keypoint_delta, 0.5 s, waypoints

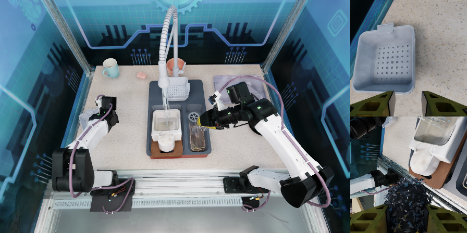R 99 666 354, -79 61 5, 61 76 21, 31. L -364 829 480, -47 73 50, 87 27 42, 27. Camera 940, -1 86 50, 100 1 0

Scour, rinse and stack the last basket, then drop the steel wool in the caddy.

R500500500518523507481477494 L477546533502505497495502493
